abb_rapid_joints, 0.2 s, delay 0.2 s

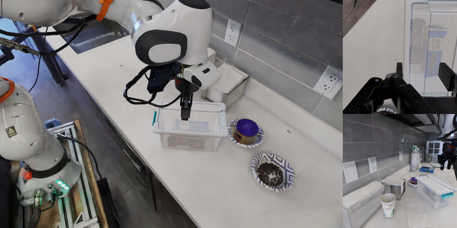R joints 8 -14 -22 -134 -5 121 19, 458 -117 235, 1 2 -100, 51 86 2, 55. Camera 213 -518 758, 29 59 -75, 90 -44 0
MoveAbsJ [7.7,-13.7,-21.6,-133.5,-4.7,121.4,19.2], vmax, fine, tool0;
g_MoveTo 55.2;

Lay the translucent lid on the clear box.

MoveAbsJ [7.1,-19.9,-20.1,-134.9,-7.3,116.4,21.6], vmax, fine, tool0;
g_MoveTo 87.4;
